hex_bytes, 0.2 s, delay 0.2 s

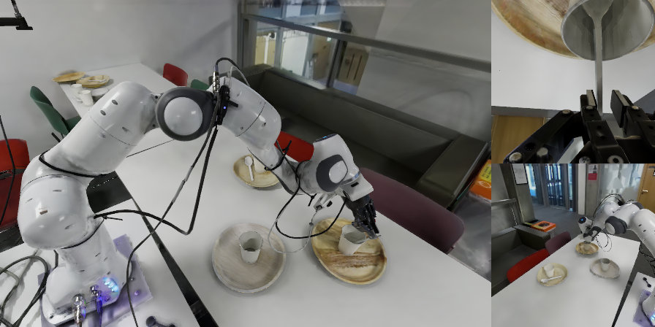R 416 626 449, 52 76 -40, 62 0 79, 23. Camera 765, 2 63 78, 100 -3 0

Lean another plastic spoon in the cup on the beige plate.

8028047FD800800800BFA
